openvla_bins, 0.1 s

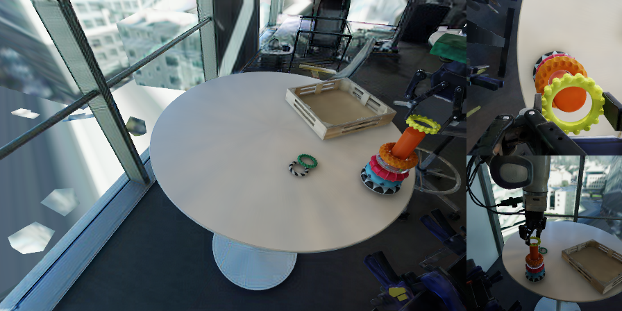R 433 -74 511, -11 75 65, -66 -55 52, 65. Camera 537, 0 -69 -72

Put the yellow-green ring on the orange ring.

128 129 130 128 128 128 72
